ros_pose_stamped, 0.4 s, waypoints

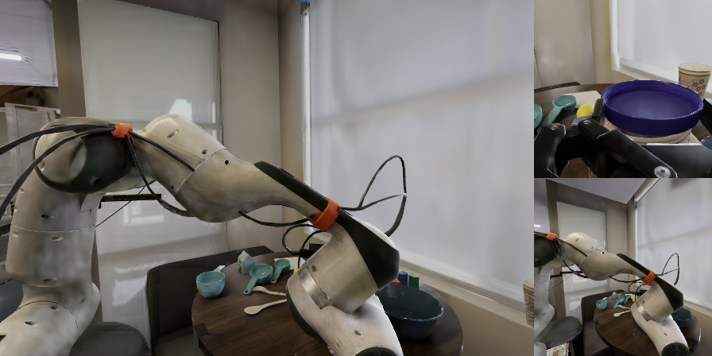R 613 -55 162, 57 82 0, 82 -57 -1, 87. Camera 165 -555 427, 44 90 -7, 90 -44 -2
pose: {position: {x: 0.6131, y: -0.0548, z: 0.1622}, orientation: {x: -0.627, y: -0.326, z: -0.626, w: 0.329}}
gripper: {position: 0.0874}

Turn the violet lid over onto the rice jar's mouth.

pose: {position: {x: 0.6169, y: -0.0515, z: 0.1604}, orientation: {x: -0.628, y: -0.327, z: -0.625, w: 0.329}}
gripper: {position: 0.0865}
